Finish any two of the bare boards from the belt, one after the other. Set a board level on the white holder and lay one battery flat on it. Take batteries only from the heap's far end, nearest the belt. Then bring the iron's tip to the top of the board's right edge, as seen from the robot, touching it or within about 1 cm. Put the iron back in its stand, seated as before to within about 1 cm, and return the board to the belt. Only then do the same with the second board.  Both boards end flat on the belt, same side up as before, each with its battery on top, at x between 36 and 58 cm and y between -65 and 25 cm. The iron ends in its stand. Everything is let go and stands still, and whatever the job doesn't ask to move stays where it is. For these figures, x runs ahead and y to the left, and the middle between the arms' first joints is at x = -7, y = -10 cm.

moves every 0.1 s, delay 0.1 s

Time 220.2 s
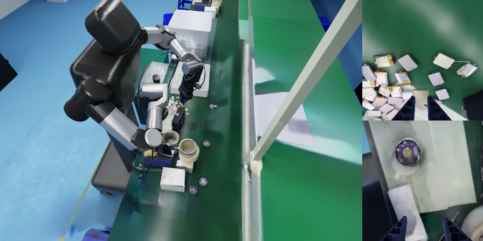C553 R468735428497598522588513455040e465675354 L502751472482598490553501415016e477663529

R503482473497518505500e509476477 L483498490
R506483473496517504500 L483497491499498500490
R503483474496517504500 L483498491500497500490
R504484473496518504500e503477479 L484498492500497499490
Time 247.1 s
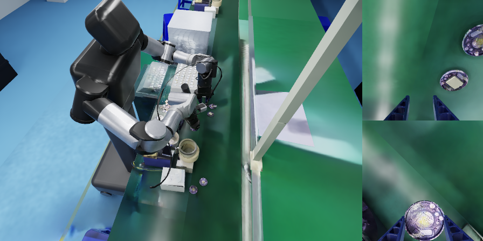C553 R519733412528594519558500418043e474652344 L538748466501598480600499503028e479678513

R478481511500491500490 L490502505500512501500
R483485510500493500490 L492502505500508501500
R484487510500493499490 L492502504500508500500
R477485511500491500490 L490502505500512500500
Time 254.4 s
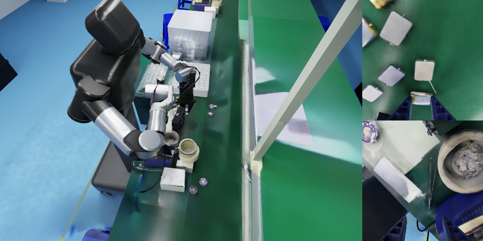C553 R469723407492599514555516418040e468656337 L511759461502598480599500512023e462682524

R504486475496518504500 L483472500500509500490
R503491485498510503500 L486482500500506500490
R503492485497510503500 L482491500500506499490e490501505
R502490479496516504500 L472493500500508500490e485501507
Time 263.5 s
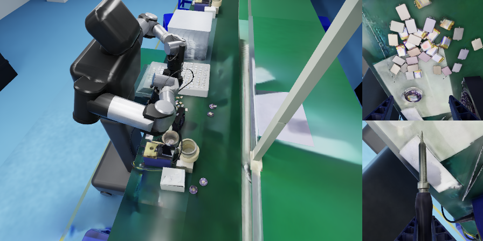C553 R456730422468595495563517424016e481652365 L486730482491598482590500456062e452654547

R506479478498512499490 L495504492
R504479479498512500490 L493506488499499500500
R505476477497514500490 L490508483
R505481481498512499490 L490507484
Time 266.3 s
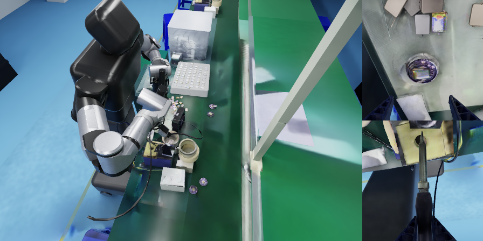C553 R451706381472596510465500406016e450628315 L465748452492598481593500463062e452681530

R498500500 L500500497
L500499498
L500499498
L500499498
L500499498
hold
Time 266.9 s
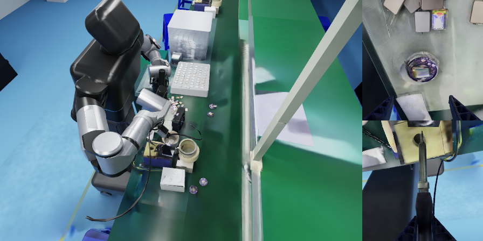C553 R451706381472596510466500406016e450628315 L465748451493598481593500463062e452682530

hold
hold
hold
R505506498 L500503500
R509511496 L500507500
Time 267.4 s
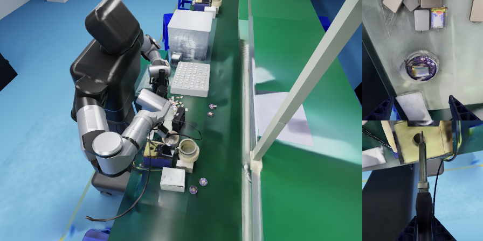C553 R451707381472596510466500406016e450629315 L466748451493598481593500463062e452682529

R515517494 L500514500
R520521493 L499519500
R521523493 L498519501501499501492
R521523493 L498517501501499501492
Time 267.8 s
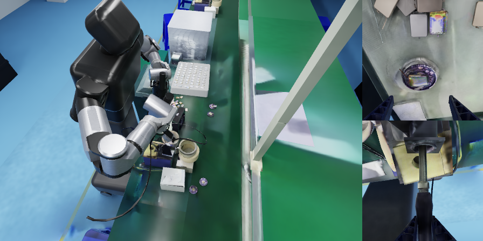C553 R458714378472596510466500406016e452633316 L466754451493598481593500464059e450683529

R517518494 L499514500500500501495
R512514495 L499511501
R509511497 L499509501
R508510497 L498508501
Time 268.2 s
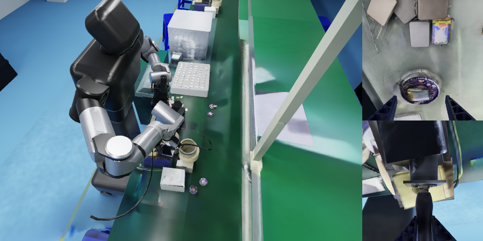C553 R464721376472596510466499406016e453636317 L466758451492598481593500464054e449684528

R505506499500501500508 L499505501500500500492
R502502500 L499503501500500500492
R501500500500500499524 L499501500500500500489
R501500500500500499524 L499501501500500500493
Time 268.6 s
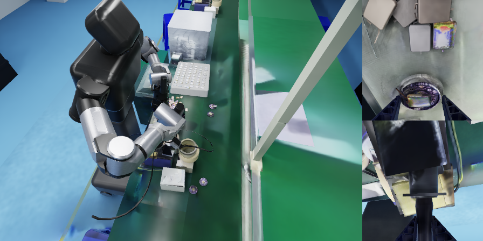C553 R465722375472596510465499406025e454637317 L466760451493598481593500463044e449684528

R502494499500500500515 L499501501500499500489
R504487499 L499501501500499501490
R509476497 L500493501500500501491
R511469496 L502485502
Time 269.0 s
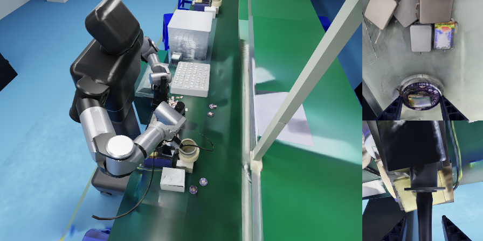C553 R466717375471595510465499406040e454634317 L465759451491598481593501464043e449683529

R513466496 L513482507500495499490
R513466496 L521484512500490499490
R511473496e500492500 L526487516501488499490e497493508
R508481497 L529489517501487499490e497494507
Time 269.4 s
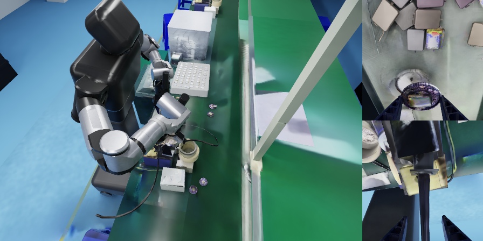C553 R470704374472596509465499406040e454629317 L472752455494598480597500474043e450681531

R504491499 L530490515500487500490
R502496499 L532491515500487500490
L534491512500487499490
L535491510501488499490
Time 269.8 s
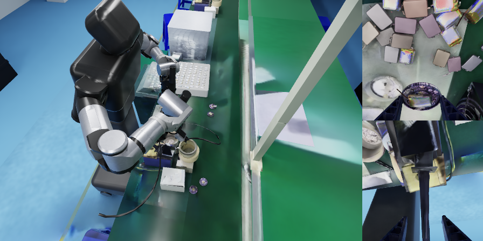C553 R471702373472596510465499406040e454629317 L484749460498598479600501493043e451679533

L535493508501488499490
L536494506500488499490
Re501493501 L535495502500488500490
Re501492501 L536495500500488500490e513509486
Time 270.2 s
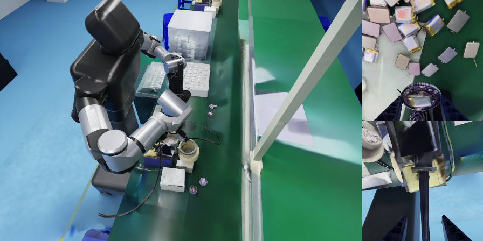C553 R471702373472596510465500406040e453628317 L497746463501598480600501510043e456679531

L536496496500489499490e515510483
L536498494500489499490
L536499492500489499490
L535500491500489500490
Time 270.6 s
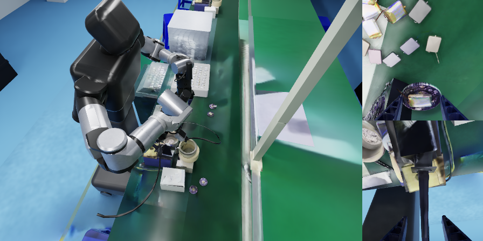C553 R471702373472596510465499406040e453627317 L512746460505598480597500526043e462682524

L533501489500489500490
L532502487500490500490
L530504485500490500490
L530505484501490500490
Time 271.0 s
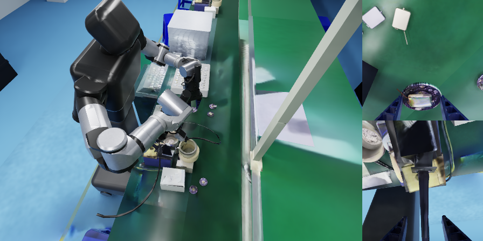C553 R471702373472596510465499406040e454627317 L525747455508598481592500540043e470684515

L529506482500491500490
L530506482500491500490
L528508482500491500490
L527508480500491500490
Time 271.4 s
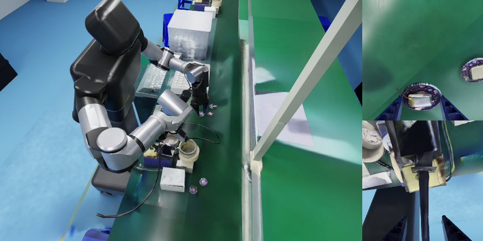C553 R471702373472596510465499406040e454626317 L537750448511598482585500552043e477684504

L526511481500491500490
Re501494501 L526512481500491500490
Re501494501 L518518487500493500490
L512521492500496500490
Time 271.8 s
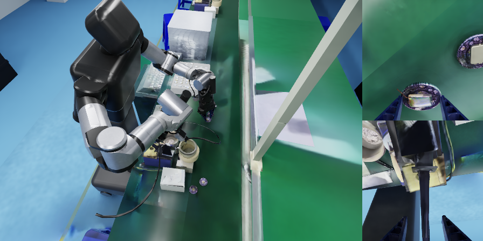C553 R471702373472596510465499406040e454626317 L546755440513598483579500562043e482684494

L504519499
L502513499
L501507500500500500509
hold
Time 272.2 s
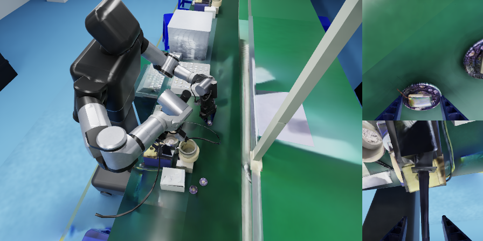C553 R471702373472596510465499406040e454625317 L547761440512598484578500563043e483684490

L500500500500500500515
L500500500500500500515
L500491500500500500509
L500483500
